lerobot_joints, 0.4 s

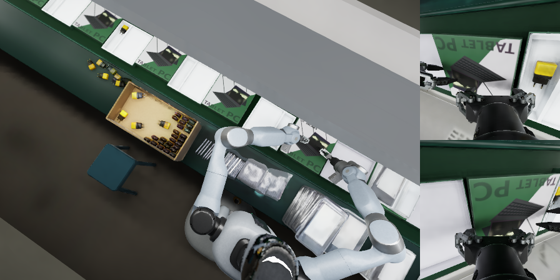R joints -132 -59 55 73 -23 18 4, 662 -231 45, 44 32 -84, 3 93 37, 103. L joints 147 75 -91 -68 22 -15 30, 665 -57 56, 41 -35 -84, 2 93 -37, 103. Camera 137 264 1368, 17 10 -98, 53 -85 0
{"right_j1.pos": -131.6, "right_j2.pos": -58.7, "right_j3.pos": 54.7, "right_j4.pos": 73.3, "right_j5.pos": -22.7, "right_j6.pos": 18.3, "right_j7.pos": 4.3, "right_grip.pos": 100, "left_j1.pos": 146.7, "left_j2.pos": 75.3, "left_j3.pos": -91.1, "left_j4.pos": -68.3, "left_j5.pos": 21.7, "left_j6.pos": -15.2, "left_j7.pos": 29.7, "left_grip.pos": 100}

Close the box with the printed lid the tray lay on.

{"right_j1.pos": -131.6, "right_j2.pos": -58.8, "right_j3.pos": 54.8, "right_j4.pos": 73.3, "right_j5.pos": -22.6, "right_j6.pos": 18.3, "right_j7.pos": 4.2, "right_grip.pos": 100, "left_j1.pos": 146.5, "left_j2.pos": 74.6, "left_j3.pos": -91.0, "left_j4.pos": -68.6, "left_j5.pos": 21.9, "left_j6.pos": -15.4, "left_j7.pos": 29.1, "left_grip.pos": 100}
